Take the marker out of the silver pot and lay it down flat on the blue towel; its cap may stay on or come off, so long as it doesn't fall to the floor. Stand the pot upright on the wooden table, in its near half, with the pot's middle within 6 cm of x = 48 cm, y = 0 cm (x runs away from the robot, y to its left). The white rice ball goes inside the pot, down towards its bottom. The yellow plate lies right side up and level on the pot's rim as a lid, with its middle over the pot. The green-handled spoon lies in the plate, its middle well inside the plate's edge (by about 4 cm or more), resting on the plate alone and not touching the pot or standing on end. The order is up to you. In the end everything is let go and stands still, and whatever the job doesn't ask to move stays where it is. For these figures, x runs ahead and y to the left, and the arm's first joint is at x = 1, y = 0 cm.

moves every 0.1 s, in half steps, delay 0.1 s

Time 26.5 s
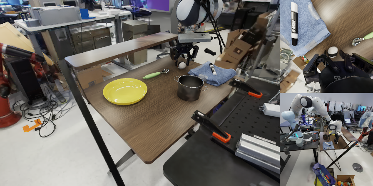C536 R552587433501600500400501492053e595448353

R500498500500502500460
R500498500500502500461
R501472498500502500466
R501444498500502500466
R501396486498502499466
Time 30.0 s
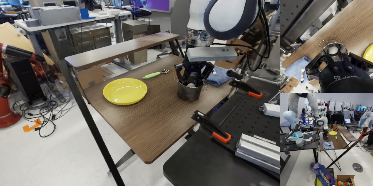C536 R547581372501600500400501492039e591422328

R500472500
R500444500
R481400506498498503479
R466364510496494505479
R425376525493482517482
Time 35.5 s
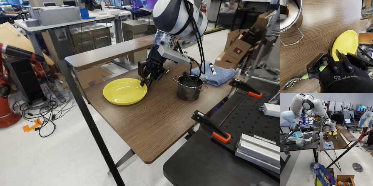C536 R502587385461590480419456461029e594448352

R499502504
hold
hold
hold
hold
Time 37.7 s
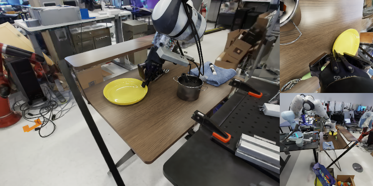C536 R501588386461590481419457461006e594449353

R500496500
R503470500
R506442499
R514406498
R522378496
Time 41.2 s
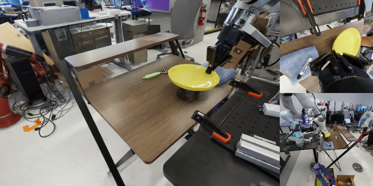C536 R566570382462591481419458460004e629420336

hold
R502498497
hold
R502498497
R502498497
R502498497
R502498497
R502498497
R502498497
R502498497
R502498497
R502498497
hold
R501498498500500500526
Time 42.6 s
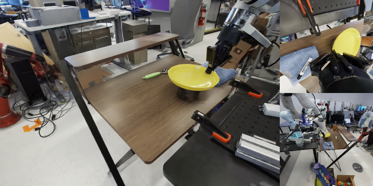C536 R566570382462590480419457461004e629420336

R501496498500500500526
R503496500500500500524
R503496500500500500515
R510472503500500500506
R519450508
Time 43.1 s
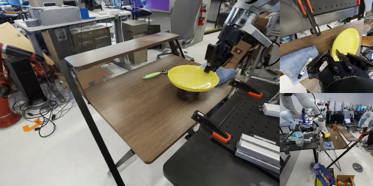C536 R566570382462591481418458461029e629419335

R500434517498522496515
R480426525497544493515
R442446532497562488514
R413468536495570487505
R392488543496576485500
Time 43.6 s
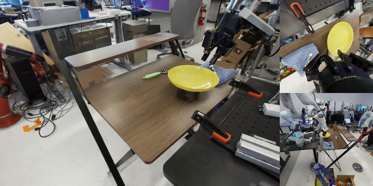C536 R562560387461591488411459478044e624414328

R383500554495578487500
R381506562495580487500
R384508569495580489500
R383520571495580489500
R383532571495580489500
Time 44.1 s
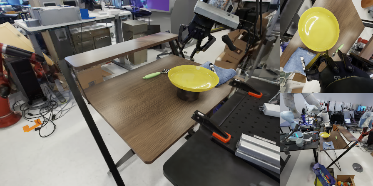C536 R541556394468595503408468524044e608415327

R388558570494580488500
R394580569495580487500
R407608564496578485500
R420628560496576485500
R443628552496564485500
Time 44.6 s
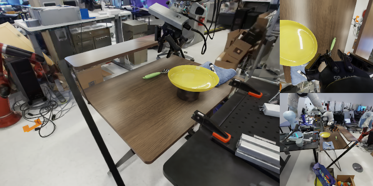C536 R520560402478597514430474567044e588422327

R460618545496552485500
R480590538498534486500
R493564530500520490500
R502544521499510492500
R508534513499506492500
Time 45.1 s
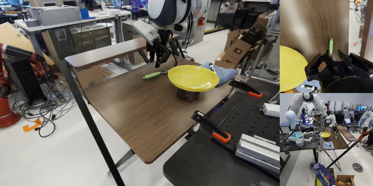C536 R512572407486597517449478583044e573434328

R511532508497504493500
R509534504497502493500
R508532503499500494500
R505526504
R502514504
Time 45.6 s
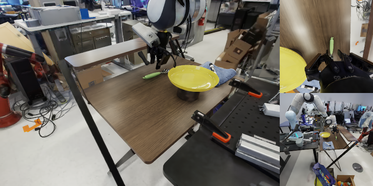C536 R513575408489598517450480584044e572436328

R499504504
R499496502
R500494500
R501494498
R502496497
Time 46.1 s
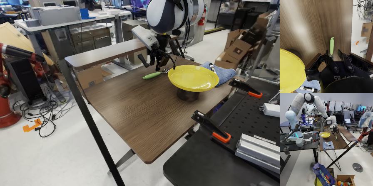C536 R513577409489598517449480584044e571438329

R502496497
R502496497
R502496497
R502496497
R502496497
R502496497
R502496497
R502496497
R502498497
R501500496
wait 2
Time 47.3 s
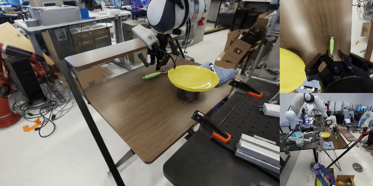C536 R513576409489598517450480584044e572438329

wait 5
R498516506
R496532512500502500500
R496532512
R493544517
R488548521
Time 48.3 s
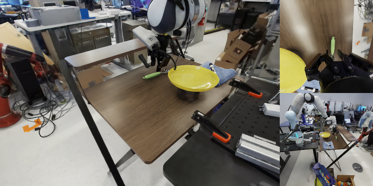C536 R514578408490598516450481584044e572438330

R484548523
R484544523
R482540522
R482538522
R483536520
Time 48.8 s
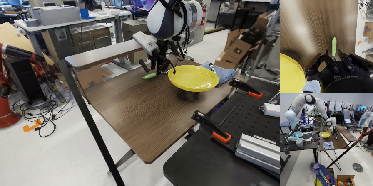C536 R514583409490598516450481584044e570442332

R483536520
R485538521
R486532519
R487526518
R486520517
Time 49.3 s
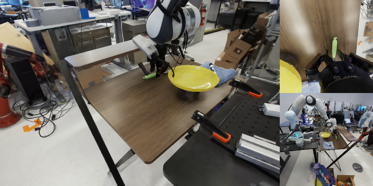C536 R514586410490598516450481584044e569444333

R487518515
R487516515
R488518513
R489516512
R491514509
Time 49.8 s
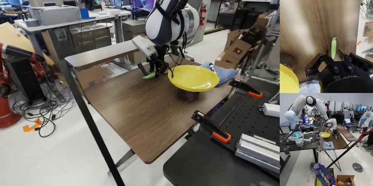C536 R513587411490598516450481584044e569446333

R494508505
hold
hold
R502496497
R502498497
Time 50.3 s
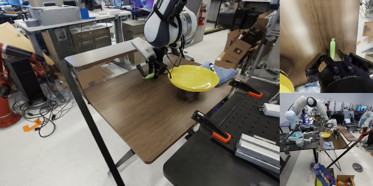C536 R511589412489598517451480585044e568448334

R504498495
R504498495
R504498495
R504498495
R504498495
R504498495
R504498495
R502496497
R502496497
R501496498
R501496498
R501496498
R503496500
R503496500
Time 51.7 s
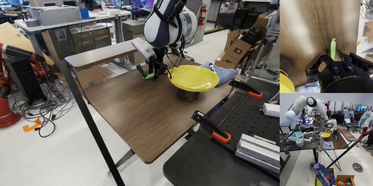C536 R511589412489598517450480584044e568448334

R502496501
hold
hold
hold
hold
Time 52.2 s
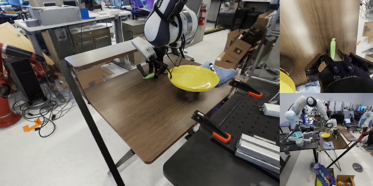C536 R512588412489598517450480584044e568447334

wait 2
R500502500500500500460
R500500500500500500460
R500500500500500500460
R500500500500500500468
R500500500500500500477
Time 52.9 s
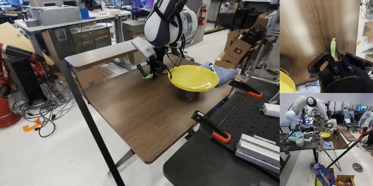C536 R512588412489598517450480584020e568447334

R500500500500500500482
R500472500500500500482
R500444500500500500482
R501394498
R502354494
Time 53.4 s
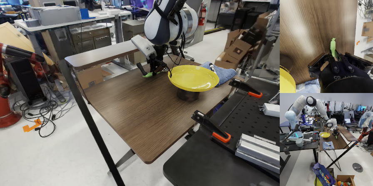C536 R511585413489598518450479584018e569445332

R517338473
R532336452
R562384414
R584432386
R601474366
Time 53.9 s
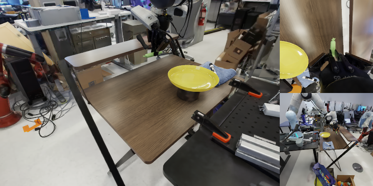C536 R514559408488598518450479584018e577428323

R604492363
R600494365
R596490370
R588486378
R580486385
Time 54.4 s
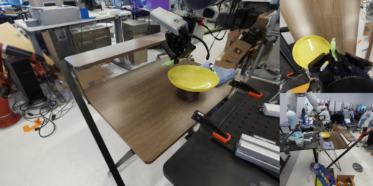C536 R532559384491598515449482584018e587415312

R558496416
R536506442
R515520476505502504490
R500530497505502504490
R489536509505502504490
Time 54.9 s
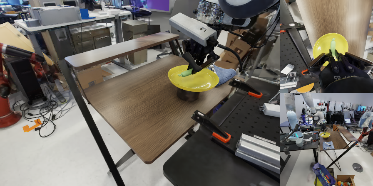C536 R544562368491598515449482584018e593410306

R485540514
R486540519
R486536522
R485526524
R481516526
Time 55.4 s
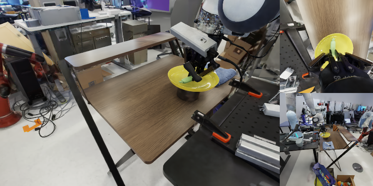C536 R544567367490598516450482585018e590412309

R480508528
R479504526
R480504525
R480504525
R485506521
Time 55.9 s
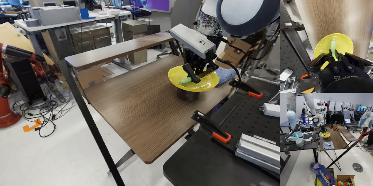C536 R544568368490598516450481585018e589413310

R489506515
R494506508
hold
hold
R501496498
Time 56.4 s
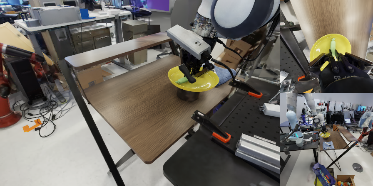C536 R542569370489598517450480584018e587415312

R502496497
R502496497
R502496497
R502496497
R502496497
R502496497
R502496497
R502496497
R502496497
R502496497
R502496497
R501496498
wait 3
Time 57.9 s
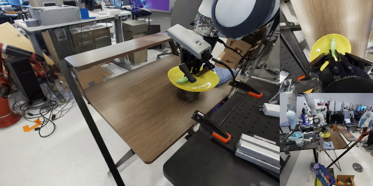C536 R542569370489598517450479584018e587415312

hold
hold
R500502500498500499520
R500500500498500499520
R500500500498500499520
R500500500498500499513
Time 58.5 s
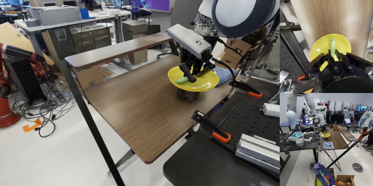C536 R542569370489598517450479584029e588414311

R501480498
R501458498
R498430499500500500540
R496408495500500500540
R497388490499500502540
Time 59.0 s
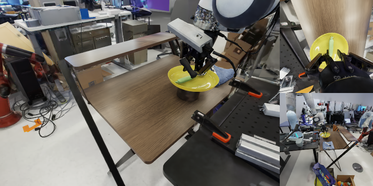C536 R542563371490598518450480584045e591412308

R501374486499502502537
R503388485498504503529
R506404485498504503520
R505440486498504503511
R504470491
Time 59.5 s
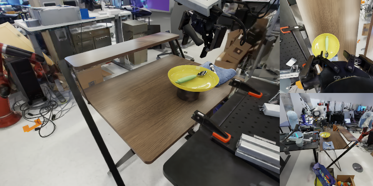C536 R542545371490598517449480584084e608404301

R502490494
hold
hold
hold
hold
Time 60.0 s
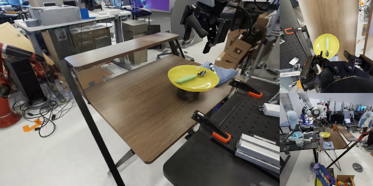C536 R542541370488598516449481584087e613403300

hold
hold
hold
hold
hold
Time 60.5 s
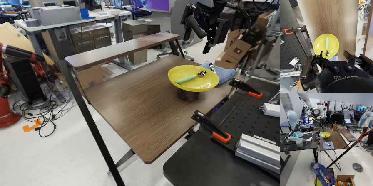C536 R542541370489598517451480585087e613403300

hold
hold
hold
hold
hold
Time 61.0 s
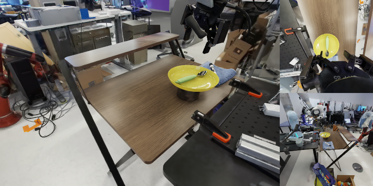C536 R542541370489598517451480585087e613403300

hold
hold
hold
hold
hold
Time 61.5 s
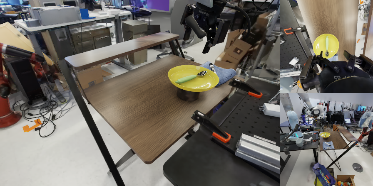C536 R542541370489598517450480585087e613403300

hold
hold
hold
hold
hold
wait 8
done
